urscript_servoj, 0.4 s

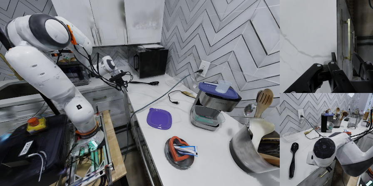R joints 21 -13 28 -147 -29 126 -11, 339 235 30, 28 -41 -87, -92 14 -37, 34. Camera 157 -478 515, 35 74 -57, 90 -44 -2
servoj([0.3657, -0.2230, 0.4829, -2.5575, -0.5026, 2.1981, -0.1907])
rq_move(157)

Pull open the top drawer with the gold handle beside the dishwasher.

servoj([0.3429, -0.1487, 0.5596, -2.6835, -0.7842, 2.3395, 0.1668])
